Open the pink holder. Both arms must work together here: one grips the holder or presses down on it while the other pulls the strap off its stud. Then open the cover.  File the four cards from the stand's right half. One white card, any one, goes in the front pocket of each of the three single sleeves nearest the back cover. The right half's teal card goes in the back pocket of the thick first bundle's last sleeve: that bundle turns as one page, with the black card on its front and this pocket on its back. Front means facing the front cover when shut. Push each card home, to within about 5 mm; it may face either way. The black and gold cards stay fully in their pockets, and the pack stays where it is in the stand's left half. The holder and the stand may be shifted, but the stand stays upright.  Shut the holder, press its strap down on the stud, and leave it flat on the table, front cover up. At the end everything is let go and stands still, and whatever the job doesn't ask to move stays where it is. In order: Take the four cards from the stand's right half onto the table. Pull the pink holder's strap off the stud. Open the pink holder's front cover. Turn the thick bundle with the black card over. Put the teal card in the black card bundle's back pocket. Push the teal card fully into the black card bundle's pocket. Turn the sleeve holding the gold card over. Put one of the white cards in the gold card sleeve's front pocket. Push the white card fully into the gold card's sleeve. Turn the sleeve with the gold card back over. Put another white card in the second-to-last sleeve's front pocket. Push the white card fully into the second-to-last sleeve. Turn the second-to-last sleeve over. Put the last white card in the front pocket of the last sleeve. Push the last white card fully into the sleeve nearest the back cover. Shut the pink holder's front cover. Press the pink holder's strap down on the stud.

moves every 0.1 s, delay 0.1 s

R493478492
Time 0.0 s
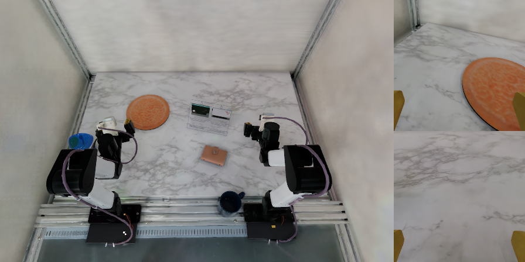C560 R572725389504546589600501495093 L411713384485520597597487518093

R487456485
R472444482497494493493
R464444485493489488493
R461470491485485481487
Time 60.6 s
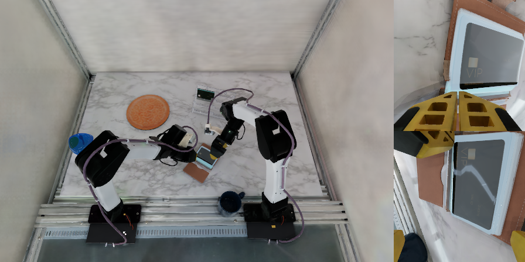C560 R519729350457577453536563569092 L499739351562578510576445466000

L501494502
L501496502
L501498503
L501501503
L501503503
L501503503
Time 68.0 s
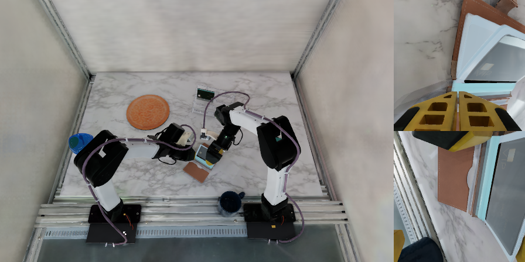C560 R515725342457577453536563569092 L495738354562578511576444467000

R492498489 L450431516501504500500
R487500482503501498500 L461420498500507499500
R486502477506502496500 L464417488499508499500
R487506478512504492500 L474441481497507500500
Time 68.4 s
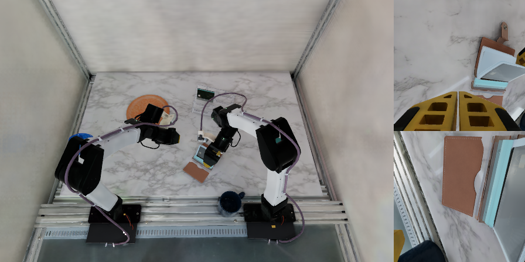C560 R512725339458578453536562570092 L480719365561577517577445468000

R489511484517505488500 L483467478495506501500
R489516487521507485500 L491488476494505501500
R489518490523508484500 L494492481495504501500
R492516500523510484500 L496489487497503499500
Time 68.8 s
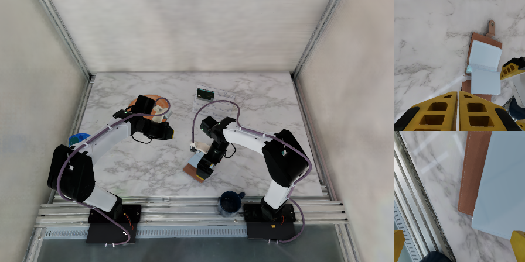C560 R506726329465586464539549578092 L475710363561578514577446466000

R495511512524511485500 L496488489498503499500
R505502536522511487500 L497487492
R515495553521509488500 L498487496
R518486565520507490500 L499490499
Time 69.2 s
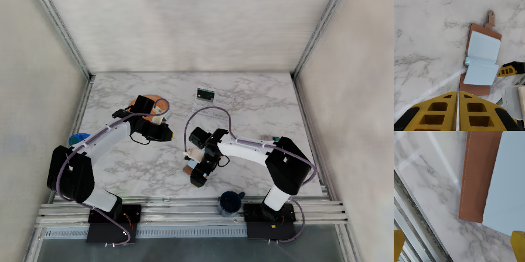C560 R504728328476595481547529583092 L475709361561578510576445466000

R521483571519506490500 L500496500
R521493548512503489500
R519504525506500489500
R516510509502499490500
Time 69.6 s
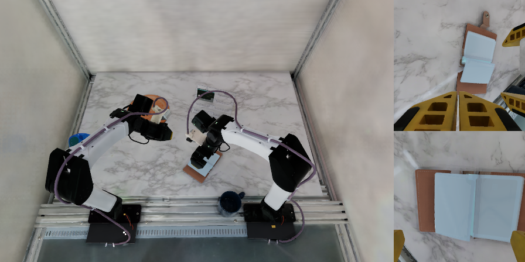C560 R506721346476597499554515583092 L474707360562578510575444465000

R513509506502499491500
R510508506502499493500
R509508507502500493500
R508506506502500495500
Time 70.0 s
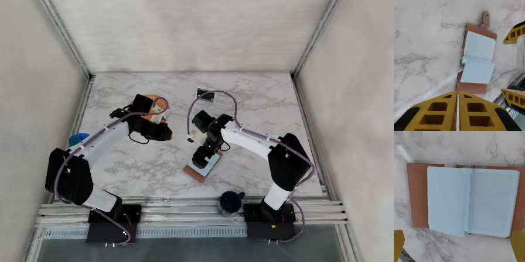C560 R508723346480598498554512583092 L474707360562578510575444465000

R505503505501500497500
R502500503
R501499502
hold
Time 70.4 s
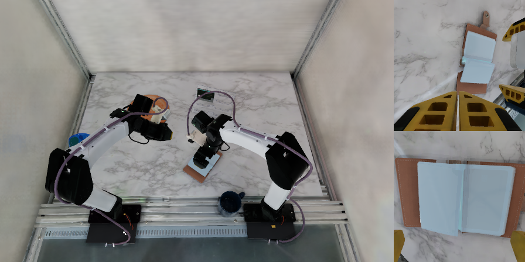C560 R509724347484599499554509584092 L474707360562578510575444465000

hold
hold
hold
hold
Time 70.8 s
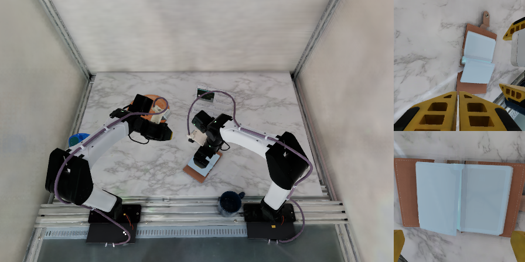C560 R509724347484599500554509584092 L474707360562578510575444465000

hold
R491510492496501497500
R483519484492502494500
R484519484492502494500
R484521480492503494500
R487518481493504495500
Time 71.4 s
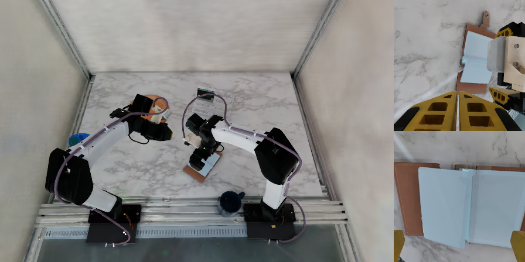C560 R506729345489599494554511583092 L474707360562578510575444465000

R488513485494504497500
R491513486496503498500
R493511488497503500500
R490507486
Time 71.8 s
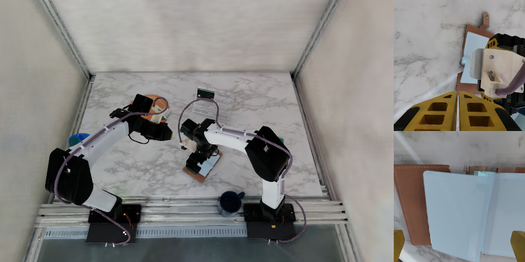C560 R504734342494599490557512582092 L475707360562577510575444465000

R488507483
R489506484
R490506485
R491506486
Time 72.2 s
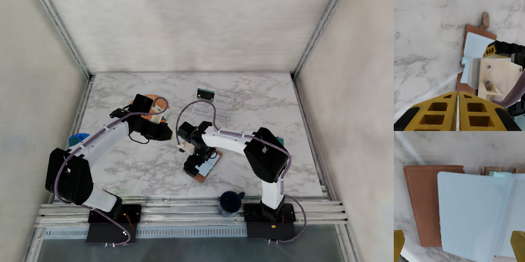C560 R502734339494599490557512581092 L475707360562577510575444465000

R490506486
R492506487
R492507487
R492508487
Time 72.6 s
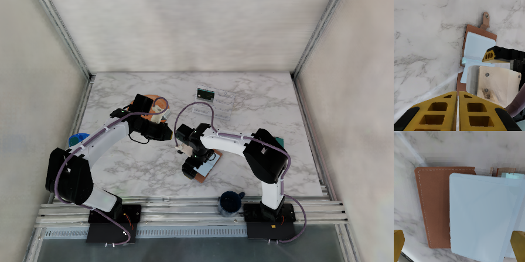C560 R500734337494599490557512581092 L475707360562578510575444465000

R492509485
R493509487
R496509489
R498509491
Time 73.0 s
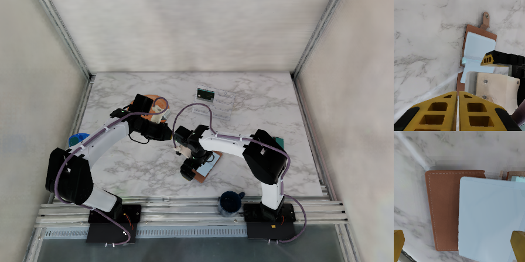C560 R498734336493599490557512581092 L475707360562578510575444465000

R498509491
R499509490
R499509491
R499508491
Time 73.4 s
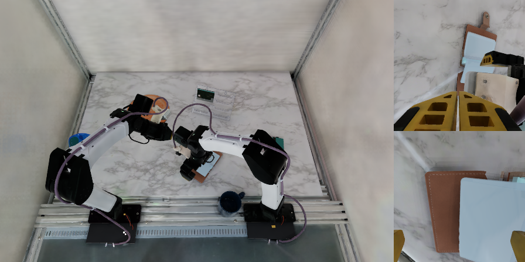C560 R498734336493599491558512581092 L475707360562578510575444465000

R500508490
R501508490
R505499495498499500500
R509491500498499501500
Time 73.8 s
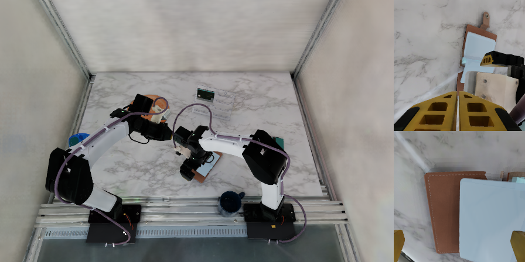C560 R498734336493599491558511580092 L475707360562578510575444465000

R517485509501499503500
R521480515503499504500
R524476519505499505500
R516477514505498505500
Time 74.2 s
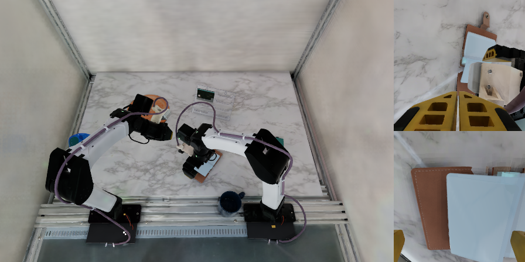C560 R501733339492599491559512580092 L475707360562578510575444465000

R514479510505497504500
R514483508505497503500
R516483509505497503500
R515483509505498503500
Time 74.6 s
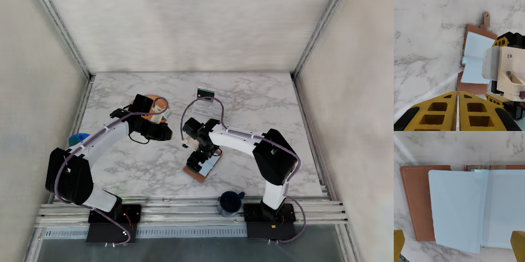C560 R504730343489599494559511580092 L475707360562578510575444465000

R512483509505498503500
R510484507505498503500
R510485507505498502500
R511485507505498502500
